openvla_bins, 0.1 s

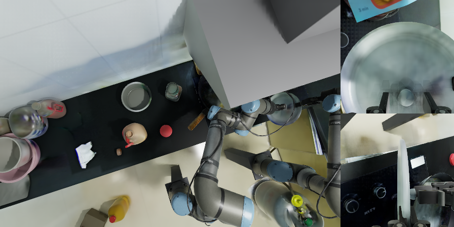R 686 -45 1018, -61 24 76, -79 -3 -62, 6. L 611 -28 1060, 80 3 59, 59 -9 -80, 44. Camera 1330, 0 -9 -100

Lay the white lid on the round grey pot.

128 128 128 128 128 128 0 130 128 130 128 128 128 128
